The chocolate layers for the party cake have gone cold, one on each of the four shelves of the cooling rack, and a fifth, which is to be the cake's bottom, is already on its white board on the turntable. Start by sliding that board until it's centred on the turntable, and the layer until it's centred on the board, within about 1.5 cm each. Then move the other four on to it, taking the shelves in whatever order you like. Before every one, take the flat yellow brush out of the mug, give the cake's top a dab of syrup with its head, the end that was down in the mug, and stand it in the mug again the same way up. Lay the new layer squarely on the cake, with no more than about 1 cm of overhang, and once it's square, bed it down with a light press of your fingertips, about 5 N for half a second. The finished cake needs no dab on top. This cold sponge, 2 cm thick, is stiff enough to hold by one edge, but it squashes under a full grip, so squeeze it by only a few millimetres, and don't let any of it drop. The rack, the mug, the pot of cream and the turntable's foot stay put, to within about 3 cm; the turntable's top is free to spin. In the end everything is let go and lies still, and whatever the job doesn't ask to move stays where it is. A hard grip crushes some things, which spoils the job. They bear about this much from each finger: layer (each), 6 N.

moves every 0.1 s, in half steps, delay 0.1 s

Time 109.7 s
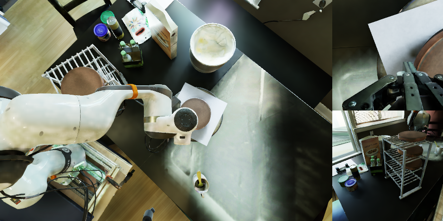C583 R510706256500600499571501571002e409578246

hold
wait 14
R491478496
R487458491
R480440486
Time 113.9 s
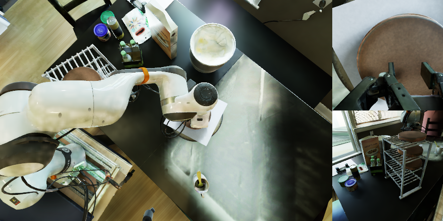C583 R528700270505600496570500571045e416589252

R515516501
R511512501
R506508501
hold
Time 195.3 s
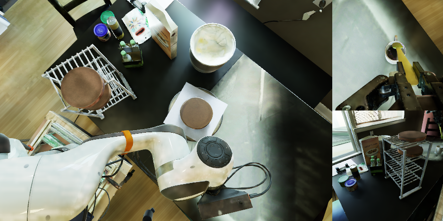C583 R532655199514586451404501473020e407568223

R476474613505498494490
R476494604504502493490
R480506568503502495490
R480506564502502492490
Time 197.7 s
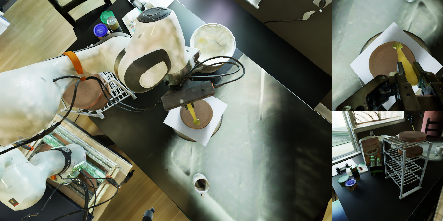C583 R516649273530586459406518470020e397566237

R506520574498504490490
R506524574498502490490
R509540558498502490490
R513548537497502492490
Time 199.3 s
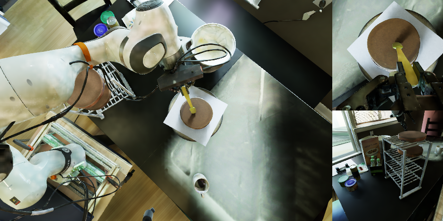C583 R513663286531585458406519471020e400572245

R517514502502498492490
R515514501502500492490
R513514500503500495490
R512514499
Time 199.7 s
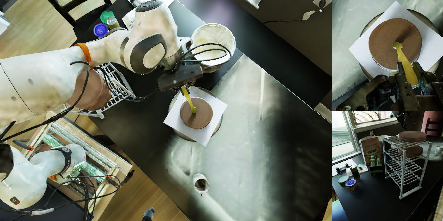C583 R514663286532585458407521471020e401572245

R510510498
R507508499
R504506500
R502504501
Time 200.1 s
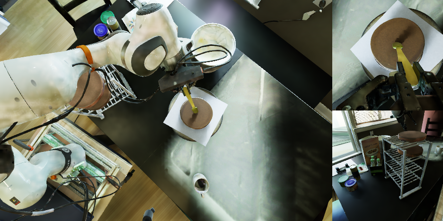C583 R515664286533585459407523471020e401572245

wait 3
R500486500
R500470500
R500446500
R500422500
R500412473
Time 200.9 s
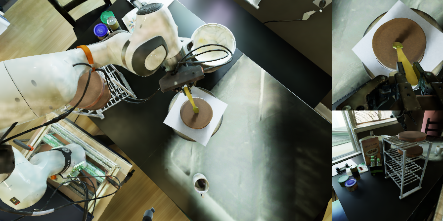C583 R517662287534585459407524472020e401572245

R499410444496500507490
R495422428496500509490
R497442411495500511490
R496462404494498513490
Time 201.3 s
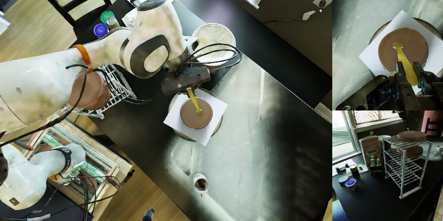C583 R520653279534584459407524473020e400570241

R492476398496498513490
R485482421496498513490
R484484423498498513490
R486482424498496513490
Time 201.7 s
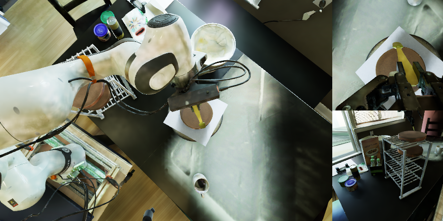C583 R523652266530584456406520473020e401568238

R489484414498496513490
R489482432502496510490
R490482429502496510490
R490484426502496510490
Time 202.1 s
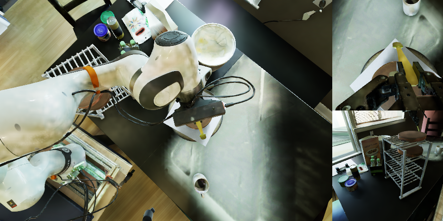C583 R524652254528584454405517473020e401567234

R489484417501496512490
R488484434502496510490
R489484432504496511490
R490484429504494511490
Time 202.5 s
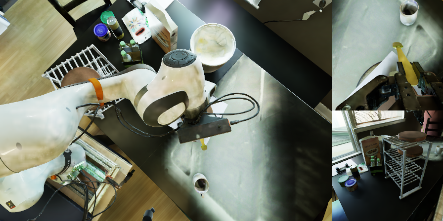C583 R526653242525584453405514474020e401567231

R493484419503496512490
R491484437504496511490
R491486436504496511490
R492486434504496511490
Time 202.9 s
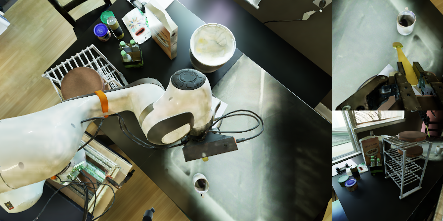C583 R528653230522585452404510473020e402566229

R493488423504496511490
R491486440505496509490
R493488437506496510490
R494488435505496512490
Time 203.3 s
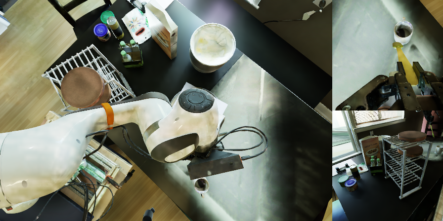C583 R530653219520585451404507473020e403566226

R497488425505496512490
R497488443505496509490
R500494440505498509490
R504502437504498511490
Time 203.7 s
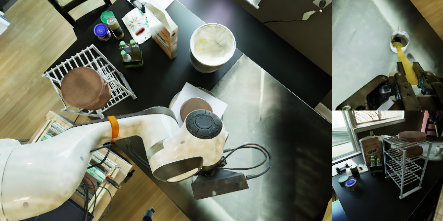C583 R531653207517585451404505474020e404566223

R506510434504496511490
R510532438502496510490
R510552447503496508490
R509548469503496508490
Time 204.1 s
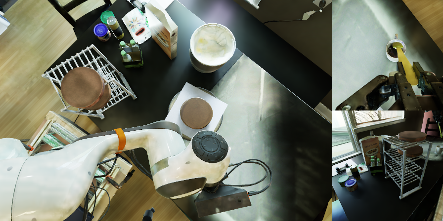C583 R532657196515585450404502474020e407568222

R504562487504496506490
R501568498504498506490
R498578504505498504490
R497584505
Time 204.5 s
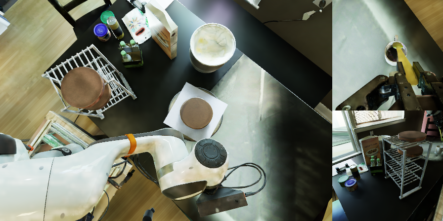C583 R533669193514586450404499472020e411571222

R496586503
R496586503
R498582499
R501576498
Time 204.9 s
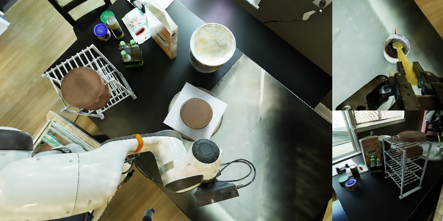C583 R532684193513586451404499472020e416575224

R501550498
R503540495
R505530494
R506526492
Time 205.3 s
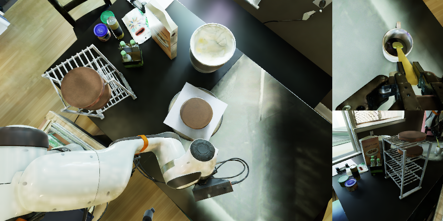C583 R533694192513586451404499472020e420579224

R505516494
R507512495
R506508496
R508506497
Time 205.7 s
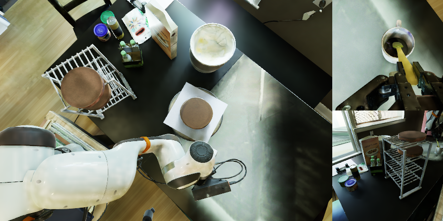C583 R533698190513586451404499472020e422581224

R508506497
R511506496
R511504496
R512504497
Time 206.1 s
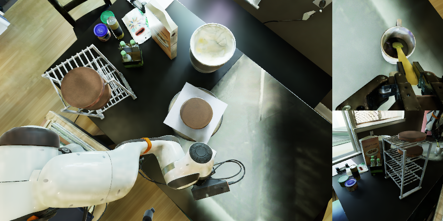C583 R533701189513587452404499472020e423583224

R512498499
R513494502
R510490503
R510490503
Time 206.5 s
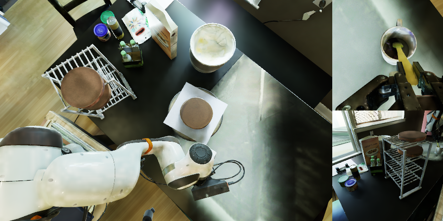C583 R533702189513586452404499472020e424583224

R510490503
R510490503
R507490504
R504492502
R500494500
R496496498
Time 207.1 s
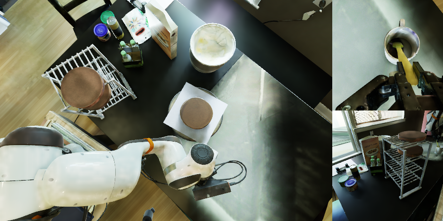C583 R535701189514587452404501473020e424584224

R495498497
R496498500
hold
hold
